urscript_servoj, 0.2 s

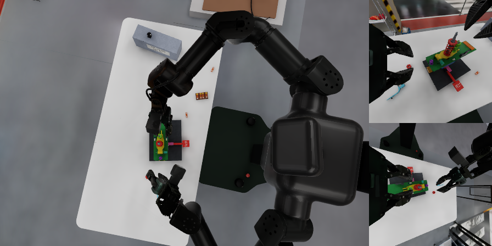R joints -104 -30 109 -91 -65 32 42, 474 27 209, -8 55 -83, 100 7 -5, 34. L joints -30 62 -45 -125 -23 34 -59, 472 213 119, 42 -25 -87, -86 20 -47, 39. Camera 368 57 1193, 2 -11 -99, -98 -22 1
servoj([-1.8172, -0.5298, 1.9068, -1.5951, -1.1343, 0.5611, 0.7328]) # right
rq_move(162) # right
servoj([-0.5258, 1.0799, -0.7835, -2.1731, -0.3980, 0.5865, -1.0215]) # left
rq_move(148) # left

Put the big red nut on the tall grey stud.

servoj([-1.8159, -0.6445, 1.8802, -1.7006, -1.2561, 0.6319, 0.6265]) # right
rq_move(163) # right
servoj([-0.6543, 0.9717, -0.8551, -2.0085, -0.4331, 0.5925, -1.1914]) # left
rq_move(146) # left
